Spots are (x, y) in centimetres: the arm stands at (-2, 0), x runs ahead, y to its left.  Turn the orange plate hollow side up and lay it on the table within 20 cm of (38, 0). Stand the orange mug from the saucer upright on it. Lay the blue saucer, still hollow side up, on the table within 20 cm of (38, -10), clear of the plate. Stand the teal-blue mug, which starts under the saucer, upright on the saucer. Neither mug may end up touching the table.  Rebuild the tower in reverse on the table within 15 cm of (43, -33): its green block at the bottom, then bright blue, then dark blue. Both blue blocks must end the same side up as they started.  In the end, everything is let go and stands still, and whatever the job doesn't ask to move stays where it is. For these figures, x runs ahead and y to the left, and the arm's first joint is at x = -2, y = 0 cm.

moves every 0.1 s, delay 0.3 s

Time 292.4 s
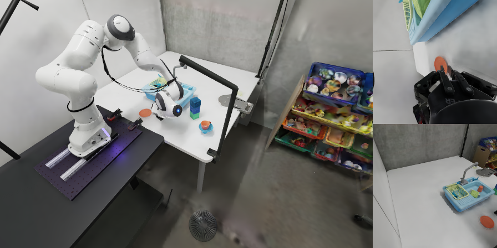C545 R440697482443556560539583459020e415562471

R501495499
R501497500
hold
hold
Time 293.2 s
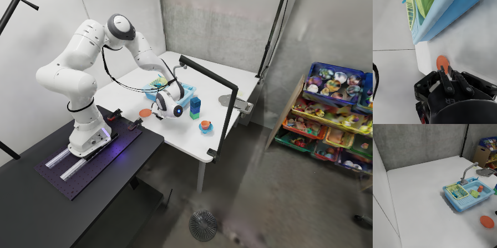C545 R439695482441553561537585461020e416561470

R499502501
R499502501
R500502500
R501502500
R501502500
R501502500
R501502499
R500502499
R500502499
R500502499
R500490499500500500540
R500478499500500500540
R515464493497496494540
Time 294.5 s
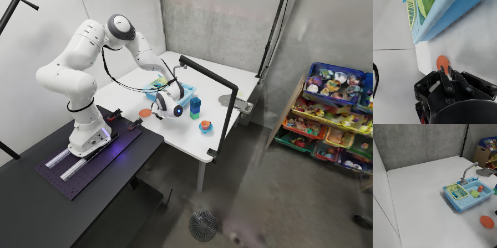C545 R439695482441553561537585462020e416561470

R531452487494493488540
R541455484493492486540
R542464483493493485538
R540476483493494487529
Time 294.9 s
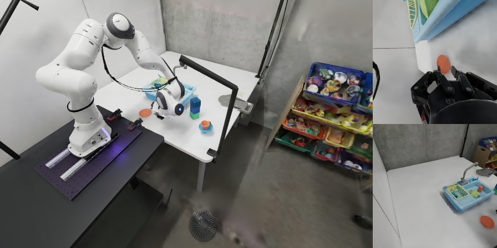C545 R441692481440555558541583462045e415559470

R528487487494496491520
R530492487494495491511
R534493485494494490500
R541492483493492488500
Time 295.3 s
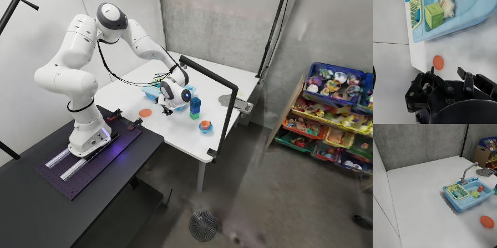C545 R454682475445567549555574461080e411551468

R532493487495493491500
R534494486494493490500
R537497484493492489500
R543497481492491488500
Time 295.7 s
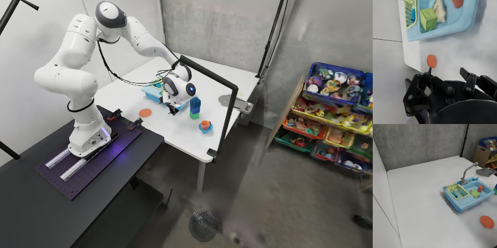C545 R464680471449575543564566461088e411551468

R533498485494493490500
R535497485494493490500
R537497483493492489500
R543496481492491488500
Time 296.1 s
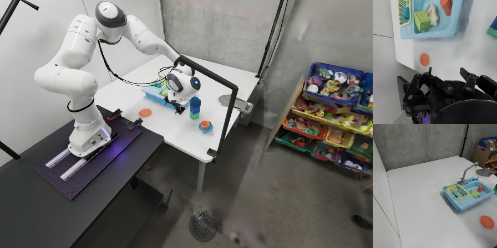C545 R474678467455581536573557463088e412551468

R534496486493493491500
R535496485493493491500
R539496484493492490500
R545495481493491488500
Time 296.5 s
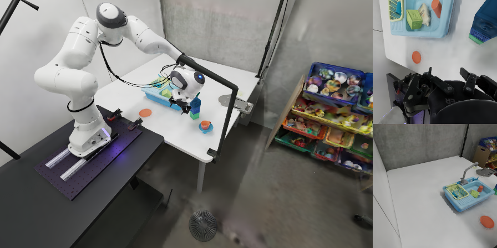C545 R485676462461588529581547465088e413553468

R535496485494493491500
R537496484494493491500
R540496483494492490500
R546495481493491488500
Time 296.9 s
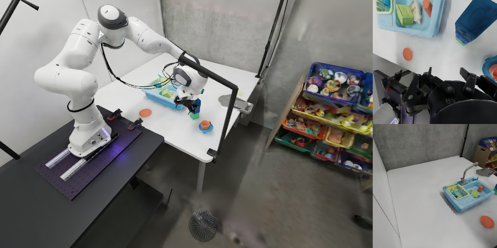C545 R495675458469593521588536468088e413556469

R536496485495493491500
R537495485494493491500
R540495484494492490500
R544494483493492489500
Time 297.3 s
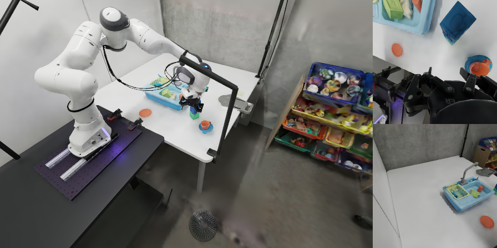C545 R506674453478596514593525473088e415558470

R536495486495493491500
R533496488495494492500
R529497490496494493500
R527497491496495494500
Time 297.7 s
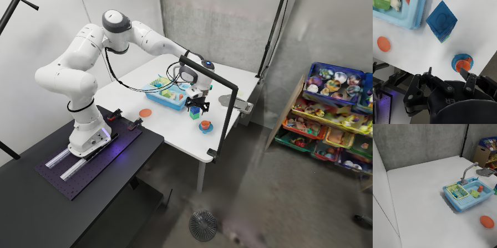C545 R516672449487599508597515479088e417561470

R524497493497496495500
R522497494497496495500
R519497495498497496500
R517497497498497496500
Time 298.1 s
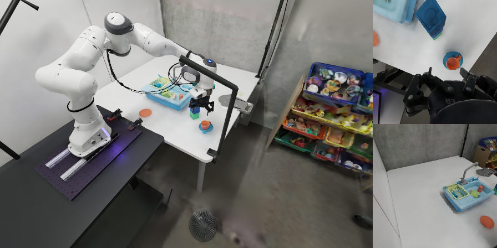C545 R523671445493600503598507483088e418564470

R515497498499498496500
R515497498499498496500
R515498498499498497500
R512498499500498497500
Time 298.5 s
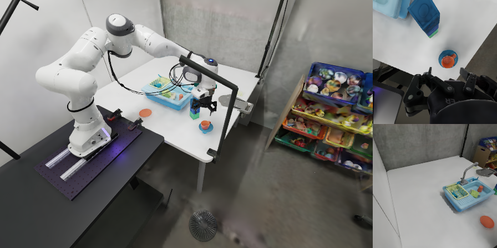C545 R527671443497600501599503486088e420565469

R510499500
R508499501
R507499503
R506499503
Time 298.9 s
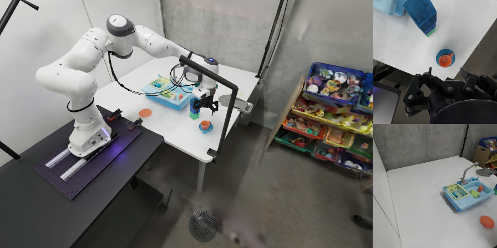C545 R530670442499600499599501487088e420566469

R506499503
R505499503
R504500502
R502500501
hold
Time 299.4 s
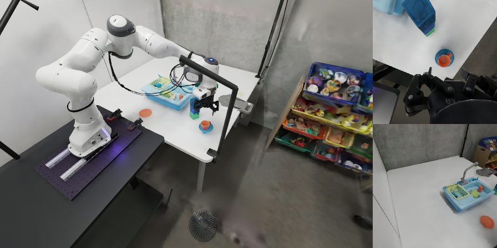C545 R531670442500600499599500488088e420566469

hold
hold
hold
hold
